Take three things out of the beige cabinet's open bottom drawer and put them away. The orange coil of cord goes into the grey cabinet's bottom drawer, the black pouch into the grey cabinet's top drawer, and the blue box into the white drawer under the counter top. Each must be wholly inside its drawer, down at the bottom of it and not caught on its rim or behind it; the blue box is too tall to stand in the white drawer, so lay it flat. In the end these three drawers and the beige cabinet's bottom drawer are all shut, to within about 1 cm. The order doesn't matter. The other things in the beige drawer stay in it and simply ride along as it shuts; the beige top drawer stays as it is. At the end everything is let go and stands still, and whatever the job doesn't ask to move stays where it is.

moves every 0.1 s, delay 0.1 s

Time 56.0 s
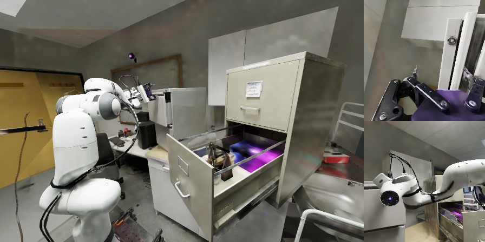C514 R445488523576469557527595515084e407509367

R459462462507498497500
R454462458507498497500
R450462455507498497500
R456462460507498497500
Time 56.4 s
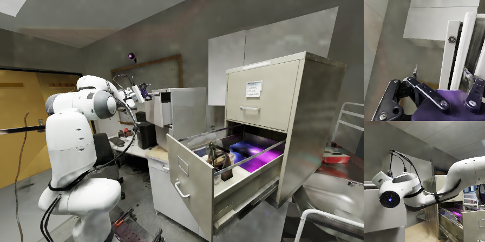C514 R437488517576469557527595515084e405507362

R452462457507498497500
R459462462506498497500
R455462459506498497500
R450462455506498496500
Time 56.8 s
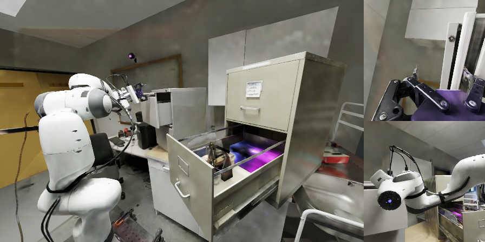C514 R430488511576469557526595516084e404505356

R445462451506498496500
R453462457506498496500
R461462463506498496500
R460462462506498496500
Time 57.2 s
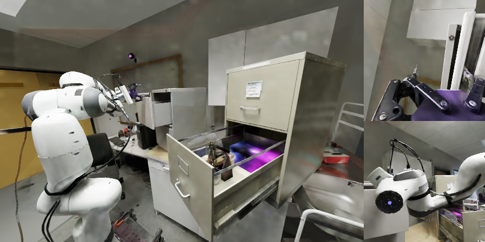C514 R421488504576470557526595517084e402504351

R455462459506499496500
R450462455505499496500
R453462457505499496500
R454462458505498495500
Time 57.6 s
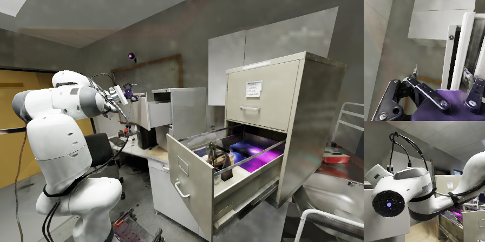C514 R412488498577470557525595516084e401504347

R458462461506498495500
R462462464506498495500
R466462467506498495500
R470462469506498495500
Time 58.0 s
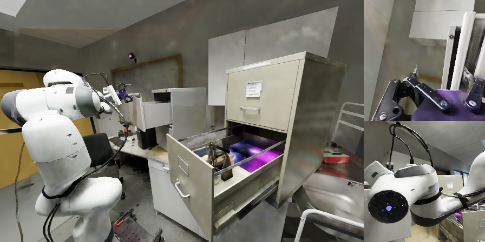C514 R406488493576470557526595516084e400503344

R472462471506498496500
R474462473506499496500
R475462473506499496500
R475462473506499496500
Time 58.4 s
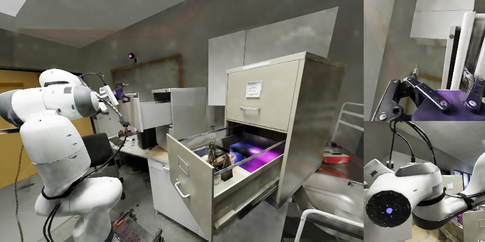C514 R402488490576470557526595517084e400503343

R476462474506498495500
R478462475506498495500
R480462477505498495500
R482462478505498496500
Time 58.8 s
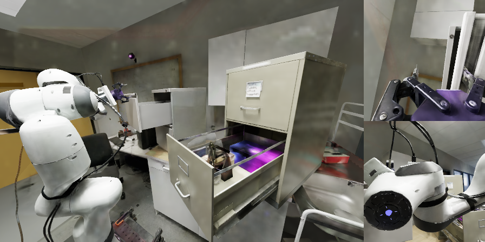C514 R400488489576469557526595517084e400503342

R483462479506499496500
R483462479506499496500
R484462480506499496500
R484462480506499496500
R484462480506499496500
R484462480506499496500
R489476484503499499500
R494490488501499502500
R499502491499499504500
